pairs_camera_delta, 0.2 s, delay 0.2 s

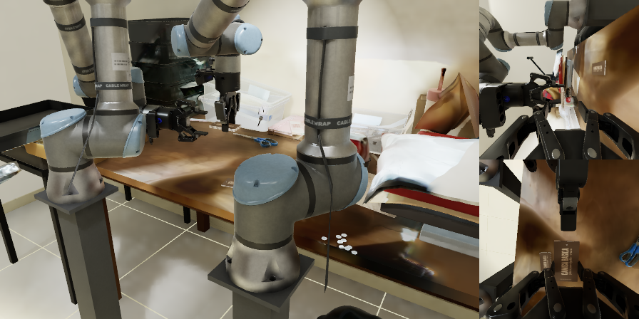R -35 -104 1162, 0 92 39, 38 -37 85, 49. L -109 -115 1190, 92 15 -36, 0 92 39, 67. Camera 520, 0 -92 -40

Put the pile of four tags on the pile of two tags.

R: position x=+18 y=+3 z=-8 rotation rx=+0.1 ry=-0.1 rz=+0.1 grip=-9 | L: position x=+0 y=+0 z=+0 rotation rx=+0.1 ry=+0.0 rz=+0.0 grip=-1
